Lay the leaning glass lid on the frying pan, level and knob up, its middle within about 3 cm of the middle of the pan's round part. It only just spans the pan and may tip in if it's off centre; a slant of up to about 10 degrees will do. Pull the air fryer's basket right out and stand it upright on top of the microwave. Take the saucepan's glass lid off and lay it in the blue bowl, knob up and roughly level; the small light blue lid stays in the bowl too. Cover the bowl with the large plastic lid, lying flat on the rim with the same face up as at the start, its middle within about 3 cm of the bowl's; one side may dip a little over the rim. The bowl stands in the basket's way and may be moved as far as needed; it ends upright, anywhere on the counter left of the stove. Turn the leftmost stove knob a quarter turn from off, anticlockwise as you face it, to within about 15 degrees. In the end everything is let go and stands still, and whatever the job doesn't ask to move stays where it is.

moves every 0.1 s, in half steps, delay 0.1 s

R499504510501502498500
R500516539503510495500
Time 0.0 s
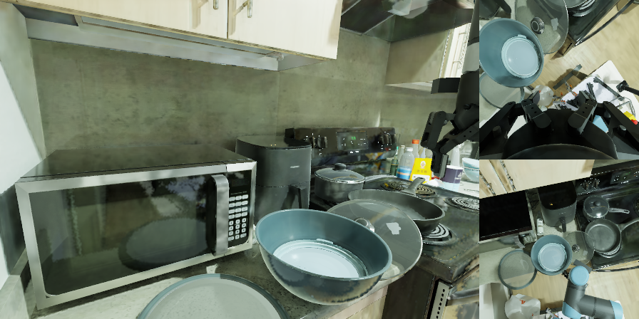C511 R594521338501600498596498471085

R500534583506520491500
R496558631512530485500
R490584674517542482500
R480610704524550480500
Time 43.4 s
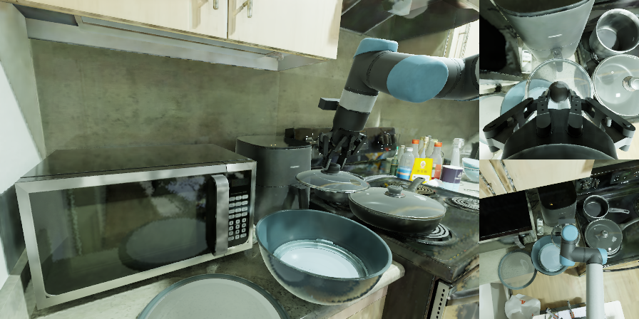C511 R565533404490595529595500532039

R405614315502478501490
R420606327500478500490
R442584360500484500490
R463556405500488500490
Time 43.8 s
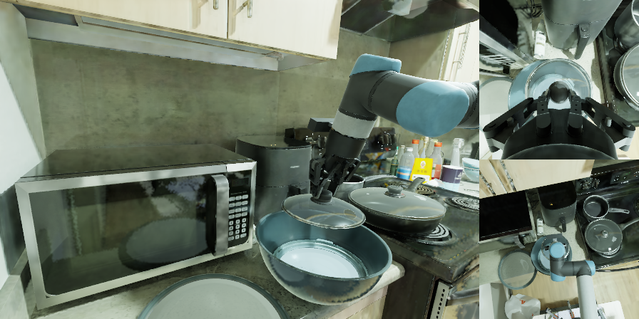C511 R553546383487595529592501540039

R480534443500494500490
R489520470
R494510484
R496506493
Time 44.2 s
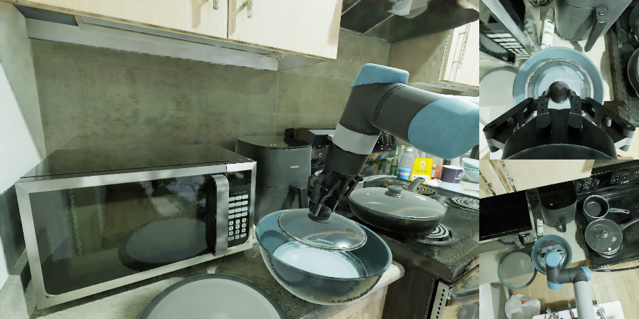C511 R550551375486595528590501544039

R497504495
R499504498
hold
hold
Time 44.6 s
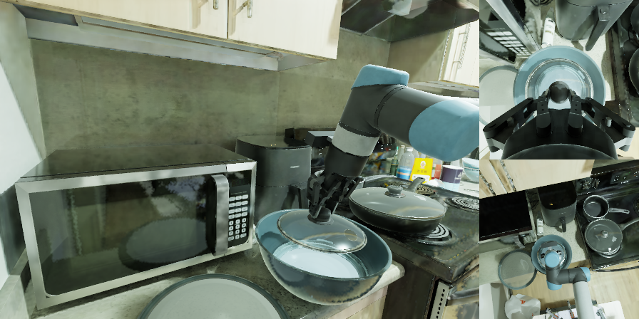C511 R549552374486595528590501544039

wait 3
R499530504
R497598510
R498660508
R499676504
R500642500
R501596496
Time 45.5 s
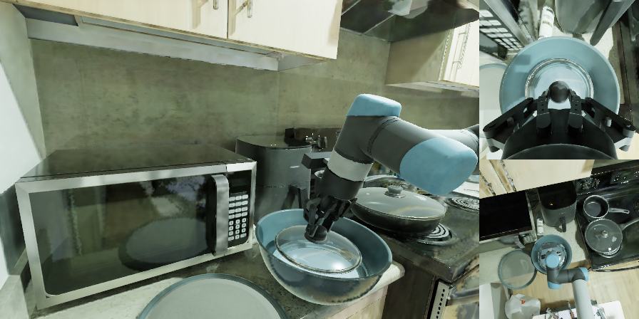C511 R549566375486595528590500544039

R501554496
R501528498
R501514498
R500508500
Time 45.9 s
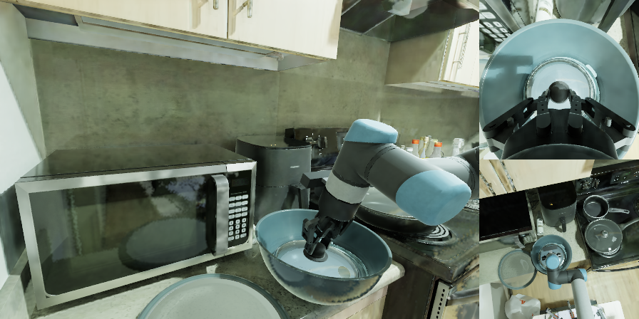C511 R549575375486595528590500544039

R500504500
hold
hold
hold
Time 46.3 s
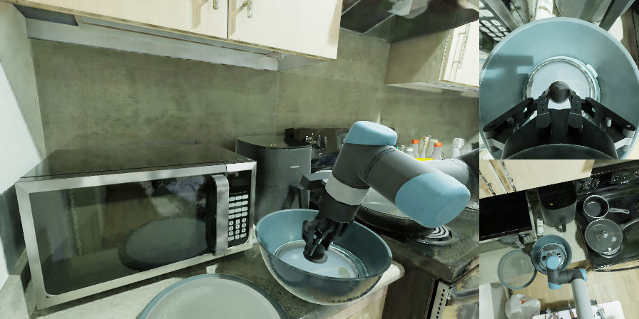C511 R549576375486595528590500544039

hold
R500500500500500500517
R500500500500500500517
R500500500500500500517
R500500500500500500517
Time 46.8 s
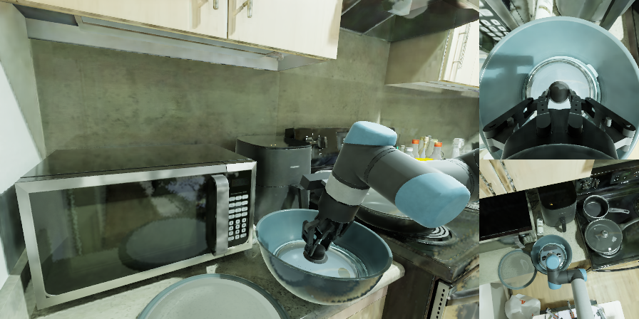C511 R549576375486595528590501544042

R500500500500500500512
hold
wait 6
R501466496499500487500
R500434492499500473500
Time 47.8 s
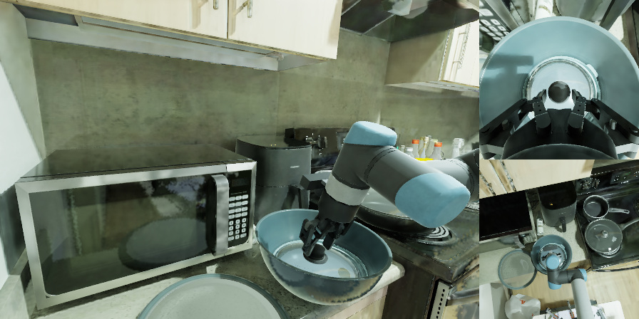C511 R549576375486595528590500544056

R500416485501500459500
R498406483504500447500
R497410479507498442500
R498416477512498439500
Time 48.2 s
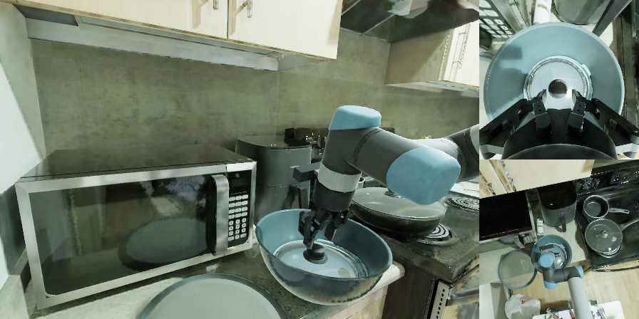C511 R549568373500596528589487544056

R497422474517496438500
R495426474519494437500
R495430472523492438500
R493434471525490438500
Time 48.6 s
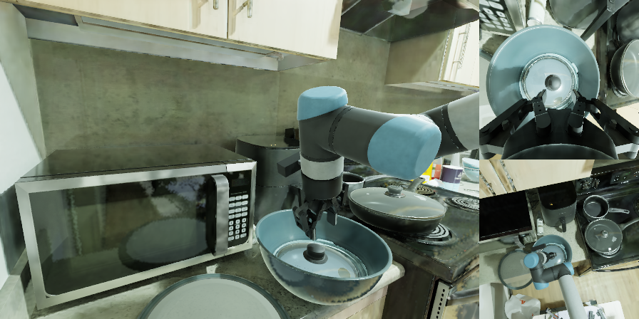C511 R549559370524591533582463543056

R492436469528488441500
R492438469532486444500
R490438468534486445500
R489438466537484448500
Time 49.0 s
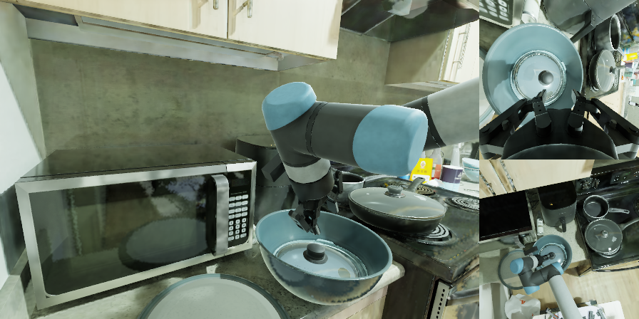C511 R549552366544578544568439542056

R489440466539482448500
R487440463540480451500
R488444461542480453500
R486444459542478453500
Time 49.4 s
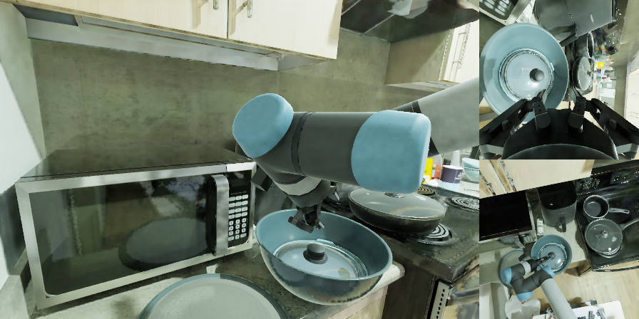C511 R547545362555560558550420535056

R487446457543476456500
R485446455545476456500
R486448453546474459500
R484448450546474461500
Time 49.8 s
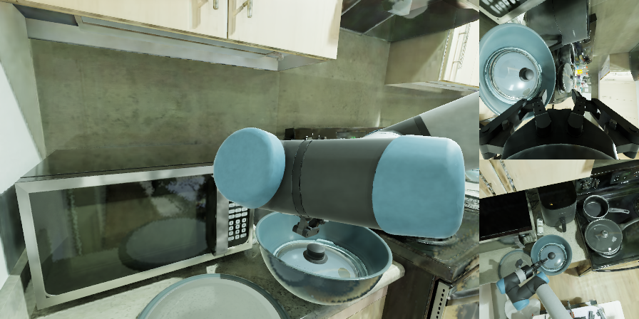C511 R546538357558537572531408523056

R483448448547472463500
R483448448547470463500
R482446445547470465500
R482446443549468465500
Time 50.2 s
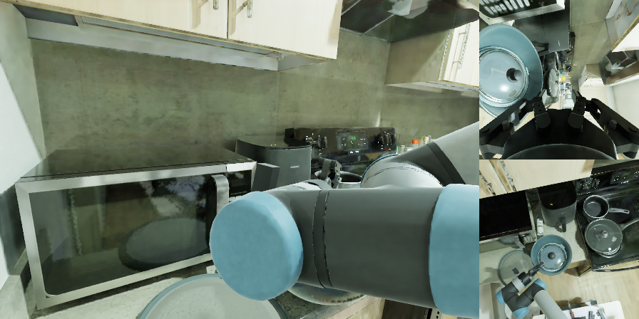C511 R544533351554513583513401507056

R483444441548468467500
R481444439548466467500
R480444437548466469500
R478444434548464469500
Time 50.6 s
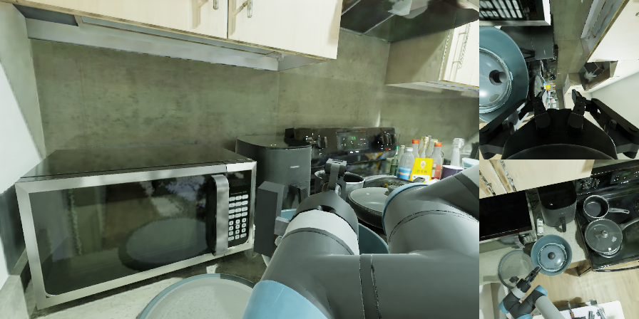C511 R542526344542488590499401487056

R479444432546464469500
R478444428546462469500
R479444426545462471500
R477444423545460471500
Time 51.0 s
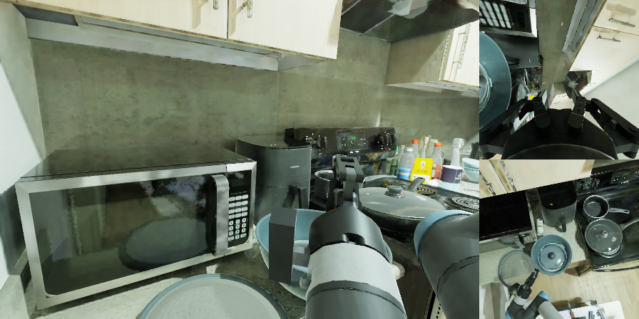C511 R539520337526466591490406468056

R483456440533470478500
R489470458523478485500
R492482475513488491500
R497490487507494496500
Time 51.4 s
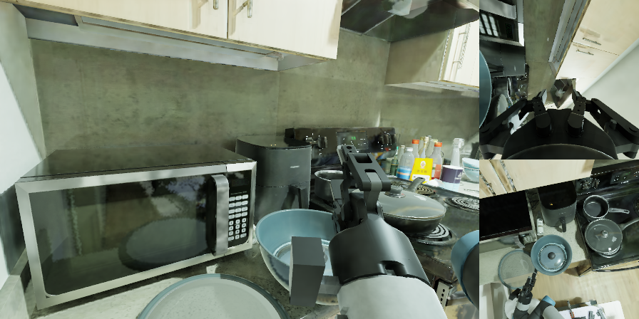C511 R537514329510451587486413453056

R500494494
R501496496
hold
hold
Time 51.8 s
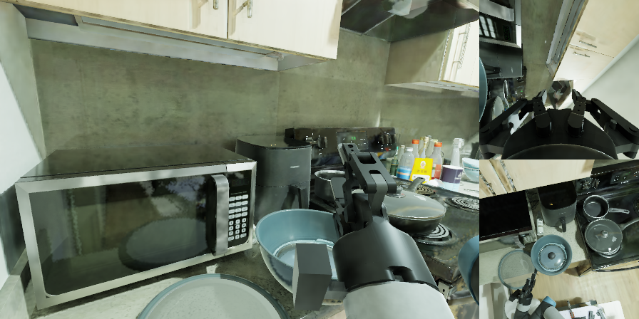C511 R537513328507449586486414450056

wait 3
R488518497497496497500
R458560487490484491500
R420626466480468482500
R386702438469450471500
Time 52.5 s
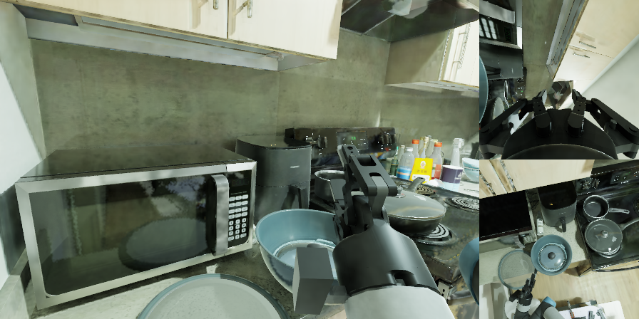C511 R535515328505450586486414451056

R402680442472456474500
R394732416463446467500
R427680433471460476500
R430726405463452469500
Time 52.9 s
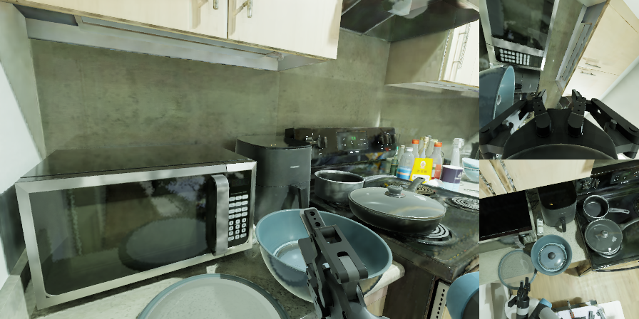C511 R523537321483461591485410459056

R445760382454448463500
R461716398463458469500
R480730389460458464500
R500712394461464467500
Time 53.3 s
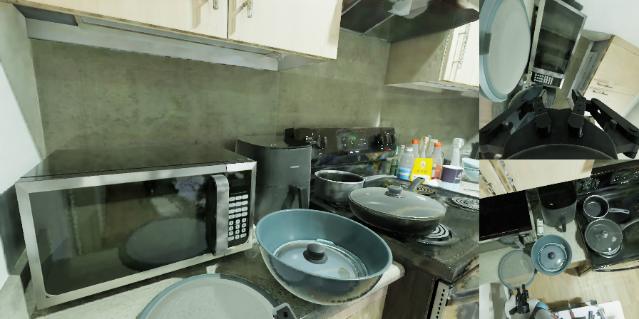C511 R516564309461479590481407470056

R508678409467472470500
R510628432475480479500
R510580457485488486500
R506544477492494492500
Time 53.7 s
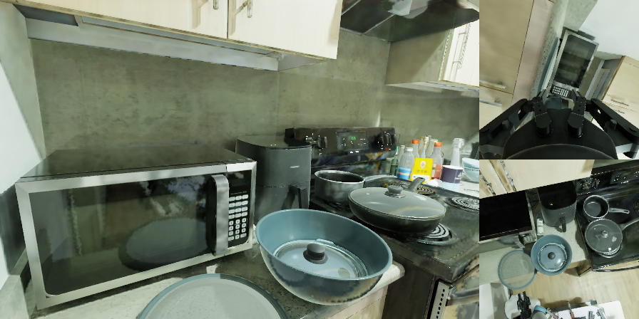C511 R516585298449497586473406480056

R503524488497496495500
R502514494
R501510496
R501506498
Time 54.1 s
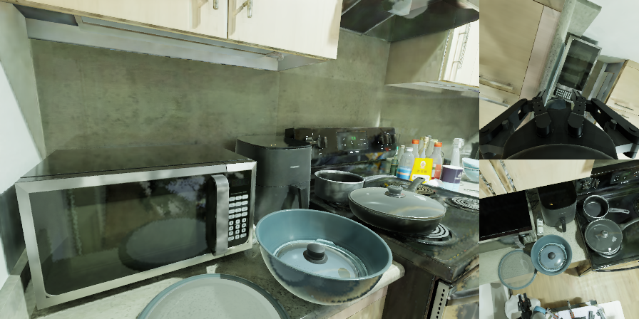C511 R516589297447500585471406482056

hold
hold
hold
hold
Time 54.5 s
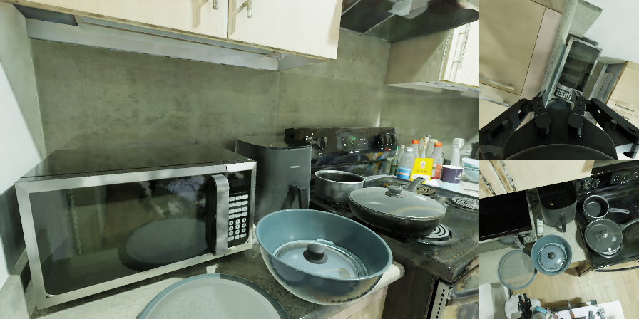C511 R516590296447500585471406482056

hold
R494502509497500505500
R480510530489500518500
R464520557479500534500
R451530582470502548500
R445536595466502555500
R454532587470502550500
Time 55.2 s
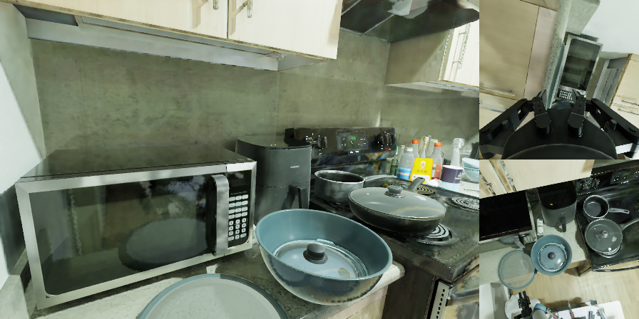C511 R513592301447500585481402489056

R466524565478500535500
R478514542486500523500
R487506524492500512500
R492502512496500507500
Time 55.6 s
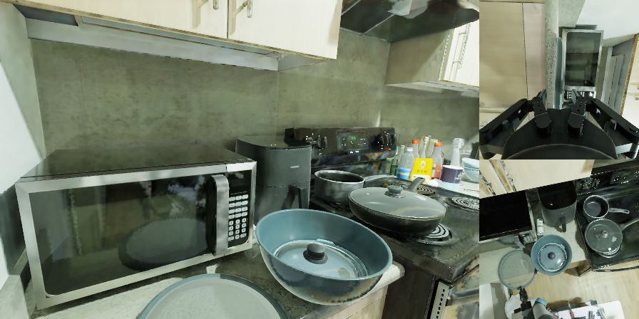C511 R509595310447500585498400499056

R496500507
R497500505
R497498503
hold
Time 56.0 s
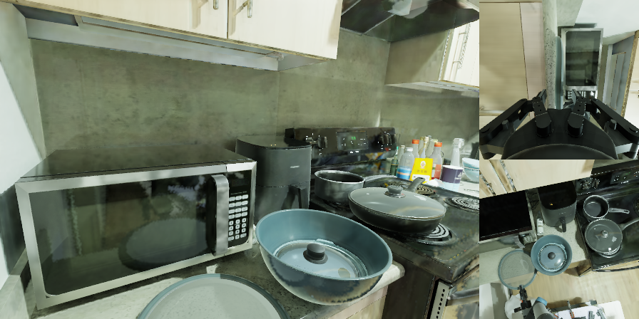C511 R508595311447500585500400500056

hold
hold
hold
hold
R502500499501500498460
